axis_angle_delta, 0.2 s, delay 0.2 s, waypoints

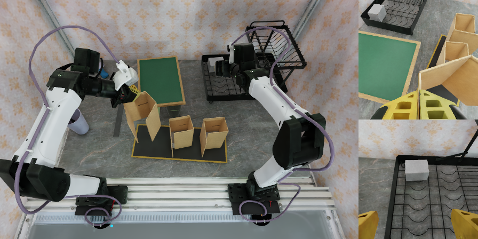R 478 -227 241, 82 3 -57, 6 -100 2, 76. L 291 136 300, 27 -75 -61, -94 -34 -1, 2. Camera -131 -2 854, 49 -1 -87, -2 -100 0

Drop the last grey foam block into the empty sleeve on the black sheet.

right position: 5.7 0.1 -2.6; rotation: 0.14 0.95 0.27 5.2; gripper: 8.5
left position: -0.3 -0.4 -4.6; rotation: 0.08 0.99 0.07 1.3; gripper: 0.0
